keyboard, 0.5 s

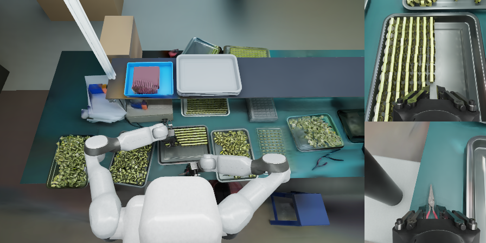R 43 1329 180, -41 91 -9, -21 0 98, 23. L -5 1274 380, 42 91 3, 8 0 -100, 15. Camera 1339, 1 92 40, 100 -2 0

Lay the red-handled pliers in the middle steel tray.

R> x23 L> d1 x1
